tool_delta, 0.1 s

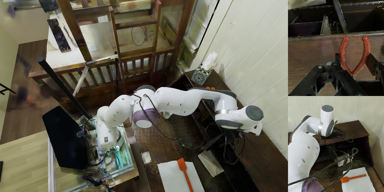R 549 855 268, 26 96 9, -26 -2 97, 49. Camera 1182, 0 85 52, 100 0 0

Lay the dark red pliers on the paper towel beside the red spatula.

R595471475510500531460
